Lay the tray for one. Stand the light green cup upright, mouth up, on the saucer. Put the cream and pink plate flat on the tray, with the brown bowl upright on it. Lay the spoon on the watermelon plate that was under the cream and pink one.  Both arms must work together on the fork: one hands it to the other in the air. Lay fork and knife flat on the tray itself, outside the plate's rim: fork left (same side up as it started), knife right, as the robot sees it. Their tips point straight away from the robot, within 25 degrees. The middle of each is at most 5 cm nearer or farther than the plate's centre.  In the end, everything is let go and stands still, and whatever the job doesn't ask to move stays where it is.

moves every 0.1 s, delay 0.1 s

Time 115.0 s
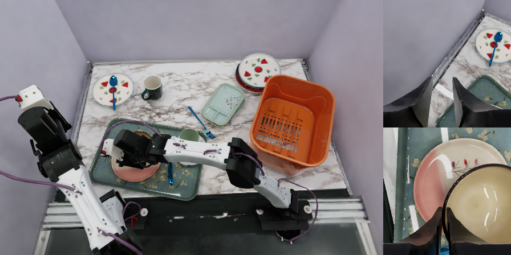C560 R443714334436576514504485599006 L392658349442528577580500560028

R487478493503497508495
R487478493503497508495
R487478493503497508495
R487478494503497508495
R488479494502497508495
R490480496502498507495
R492481499502499506495
R493482500502499506495
R493482500502499506495
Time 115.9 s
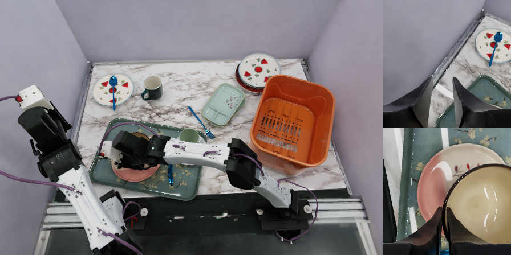C560 R442713332435575513503485599006 L392658349442528577580500560028

R494482500501499506495
R494482500501499505495
R494482499501499505495
R494482499501499505495
R495483499501499505495
R495484499501499505495
R495484499501499505495
R495484499501499505495
R495484499501499505495
R495484499501499505495
R495484499501499504495
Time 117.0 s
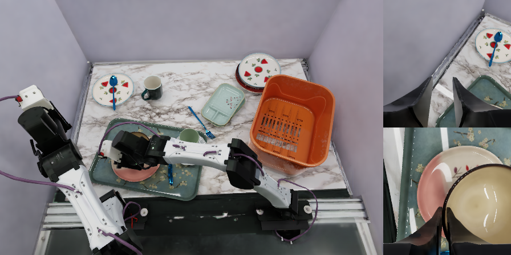C560 R441713332434574514503485599006 L392658349442528577580500560028

R496485499501499504495
R497486499501499503495
R498487499501499503495
R498487499501500503495
R497489499501500503495
R497491499501500503495
R495497499
R494504499
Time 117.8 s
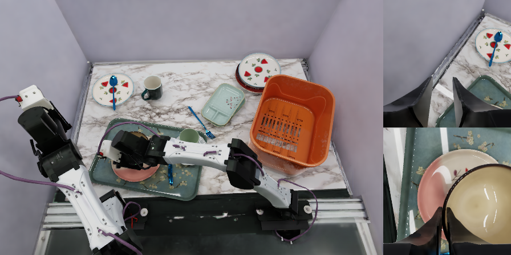C560 R440712332433573513503484599006 L391658349442528577580500560028

R493513499
R493523498
R495530498
R498537498
R500538498499500497495
